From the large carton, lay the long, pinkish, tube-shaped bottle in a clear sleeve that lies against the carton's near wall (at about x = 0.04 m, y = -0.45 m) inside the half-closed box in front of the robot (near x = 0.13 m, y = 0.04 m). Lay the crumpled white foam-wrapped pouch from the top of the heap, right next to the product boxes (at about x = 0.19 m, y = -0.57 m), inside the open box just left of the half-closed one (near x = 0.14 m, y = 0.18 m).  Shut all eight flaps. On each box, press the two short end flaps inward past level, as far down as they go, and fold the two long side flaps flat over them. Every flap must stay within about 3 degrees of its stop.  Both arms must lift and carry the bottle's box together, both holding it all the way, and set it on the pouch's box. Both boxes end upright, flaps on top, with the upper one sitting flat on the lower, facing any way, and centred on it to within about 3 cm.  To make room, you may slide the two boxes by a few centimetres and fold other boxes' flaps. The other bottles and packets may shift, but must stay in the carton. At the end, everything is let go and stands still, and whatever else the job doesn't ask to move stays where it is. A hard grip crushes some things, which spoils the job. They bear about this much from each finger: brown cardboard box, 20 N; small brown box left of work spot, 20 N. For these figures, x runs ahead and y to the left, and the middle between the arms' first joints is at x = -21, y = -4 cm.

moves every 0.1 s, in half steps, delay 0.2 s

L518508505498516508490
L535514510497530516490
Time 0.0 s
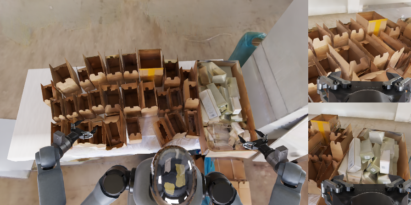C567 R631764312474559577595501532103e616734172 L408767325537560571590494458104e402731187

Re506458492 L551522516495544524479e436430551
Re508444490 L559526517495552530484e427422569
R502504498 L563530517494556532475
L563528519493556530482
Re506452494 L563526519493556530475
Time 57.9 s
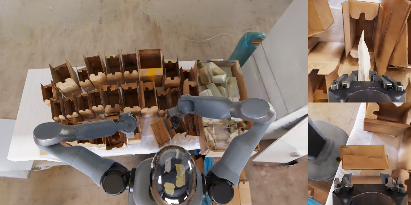C567 R525806334476597490461500592067e608678309 L459799347490588546402500479025e387701290

L504550496504502506490
L501578488502500510490
L502588490504498510490
L499586482500498508490
L497578480496500508490e540526552
L495566478494500504490e528522535
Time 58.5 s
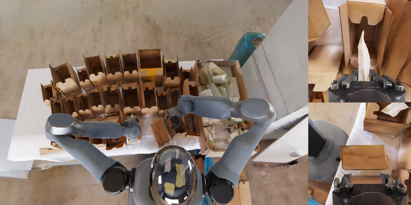C567 R525805334476597490461500592067e608678309 L461816346486585551402496479025e393706300

L497558474492498500490
L497554474490498498490
L497554476488500499490
L491556486474498497490
L492556494462496494490
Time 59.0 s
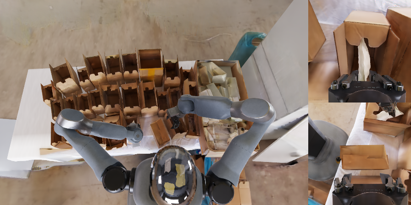C567 R525805334476597490461500592067e608678309 L461831339486589544402494480025e398711307

L489548519460494492490
L485552519456494492490
L483548527456494492490
L483544527454494492490
L483534529462494494490
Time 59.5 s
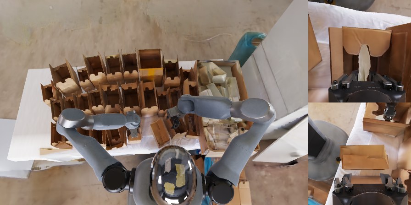C567 R525805334476597490461500592067e608678309 L461845336493600502402494481025e400714309

L483528529472494495490
L487516519486496499490
L489506513
L494500506
L496500504
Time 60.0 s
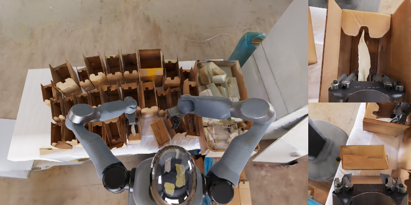C567 R525805334476597490461500592067e608678309 L459851340498598480402494480025e407717315

L496500502
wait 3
L498500502500500500514
L498500502500500500511
L500500500500500500508
hold
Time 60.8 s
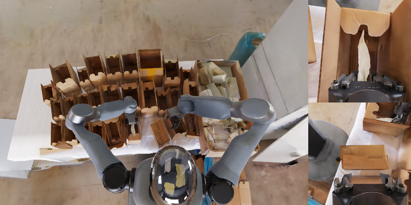C567 R525805334476597490461500592067e608678309 L459851340497598480402493479033e406717314

hold
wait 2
L504476500506500500500
L504450498510500500500
L506422496514500499500
L510408496516502499500
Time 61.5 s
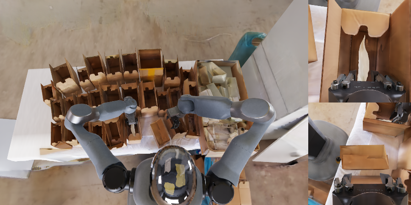C567 R525805334476597490461500592067e608678309 L459846340497599484402494479034e404714312

L516404493518502499500
L514408493518502499500
L510424506514506499493
L509438522510508500493
L506446550510514498478
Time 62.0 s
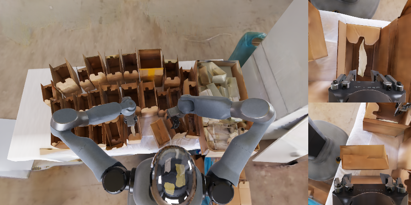C567 R525805334476597490461500592067e608678309 L460824341497600499402496480033e396704304

L503448574510518498481
L499458574510512498477
L501466562508510498486
L499482530504506500495
L501492514
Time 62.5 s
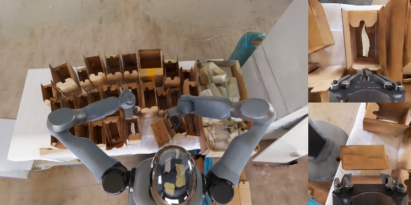C567 R525805334476597490461500592067e608678309 L461813355499600506400499493000e396700303

hold
hold
L502524508
L505546516
L500562508498500500500
L496566504
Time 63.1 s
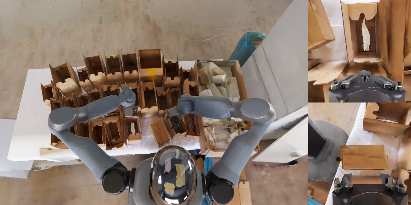C567 R525805334476597490461500592067e608678309 L462816358499600508400499494000e397701304

L499544486
L505520472496500498500
L512512449492502498500
L509520432490500498500
L507532440492500498500
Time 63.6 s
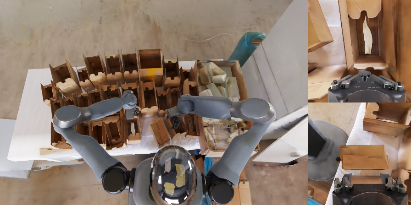C567 R525805334476597490461500592067e608678309 L463825354499600505400500494000e399705307

L502542454492500498500
L501544476
L500544490
L498526498
L496510498
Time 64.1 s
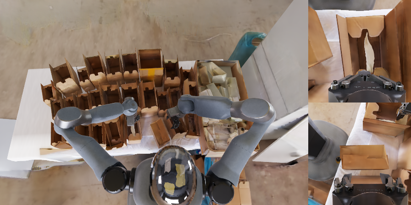C567 R525805334476597490461500592067e608678309 L464834345501600501400501494000e398708307

L498504500
L498504498
L496504498
L496504498
L496504498
L498504498
L500486492
L503468484
L509464472
L512468463
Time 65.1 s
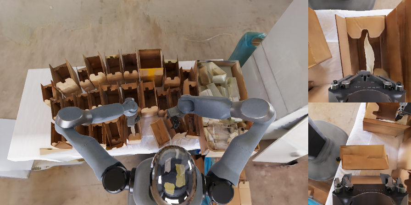C567 R525805334476597490461500592067e608678309 L464832343500600500400500494000e398708307

L515482439
L520494423
L518502419
L517504427
L510516451
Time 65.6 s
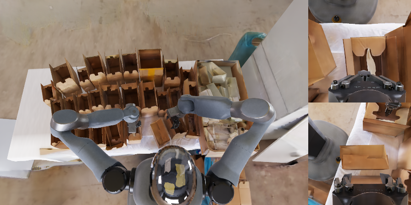C567 R525805334476597490461500592067e608678309 L468828330500600501400500494000e395707303

L505528470
L501534486
L502536492
L500522498
L498508496
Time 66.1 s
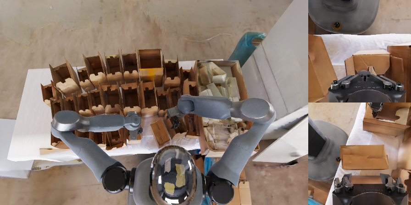C567 R525805334476597490461500592067e608678309 L470834323501600501400501494000e395709304

L498504498
L498504498
L498504498
L498504498
L498504498
L498504498
L498480498
L498456498
L504432504
L508424506
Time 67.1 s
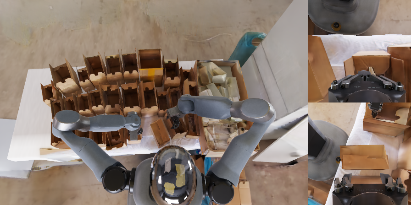C567 R525805334476597490461500592067e608678309 L469831322500600500400500494000e397708305

L523438517500502510500
L535456524499502520500
L543474530497502522500
L538486534497498522500
L525514525499498512500
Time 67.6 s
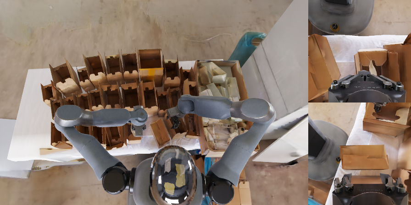C567 R525805334476597490461500592067e608678309 L476817326488599498401488495000e404702311

L513540513e541494528
L502550502e531498519
L498546504
L482526499502498496500
L466506492502500490500
